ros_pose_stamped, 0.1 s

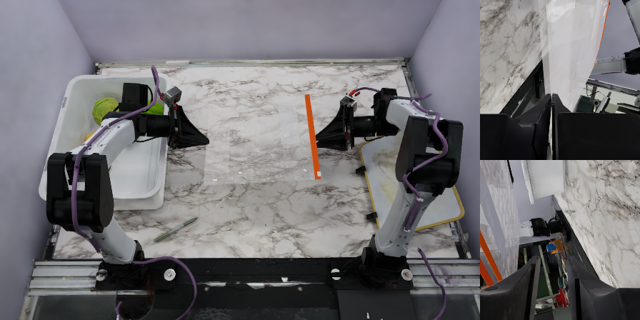R 337 -191 151, 14 96 -26, -5 -26 -96, 30. L 309 126 198, 15 -94 -31, 6 -31 95, 3. Camera -195 16 970, 50 2 -87, 0 -100 -2
right_pose: {position: {x: 0.3370, y: -0.1905, z: 0.1508}, orientation: {x: -0.792, y: 0.063, z: -0.038, w: 0.606}}
right_gripper: {position: 0.0303}
left_pose: {position: {x: 0.3090, y: 0.1262, z: 0.1984}, orientation: {x: 0.808, y: 0.067, z: 0.045, w: 0.584}}
left_gripper: {position: 0.0030}

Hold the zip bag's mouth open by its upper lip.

right_pose: {position: {x: 0.3372, y: -0.1858, z: 0.1582}, orientation: {x: -0.782, y: 0.060, z: -0.034, w: 0.619}}
right_gripper: {position: 0.0301}
left_pose: {position: {x: 0.3082, y: 0.1272, z: 0.2018}, orientation: {x: 0.794, y: 0.052, z: 0.030, w: 0.605}}
left_gripper: {position: 0.0000}
